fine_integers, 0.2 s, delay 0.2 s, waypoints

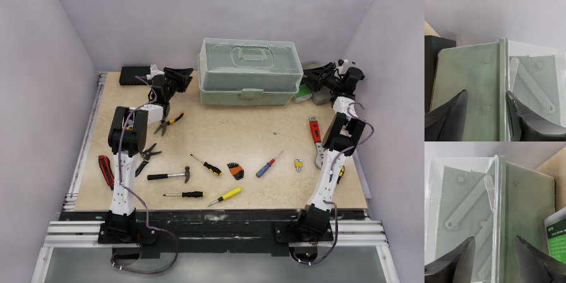R 641 -402 119, 74 67 -7, 5 -16 -99, 45. L 635 106 135, 92 -38 -10, 4 -14 99, 45. Camera -161 15 972, 48 -1 -88, -1 -100 0
64070,-40184,11943,-15973,5692,-7422,4451,63451,10570,13465,15193,8909,9607,4510

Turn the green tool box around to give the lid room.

64072,-39984,10543,-16012,5994,-7146,4580,63679,10350,14286,15078,8728,9837,4568
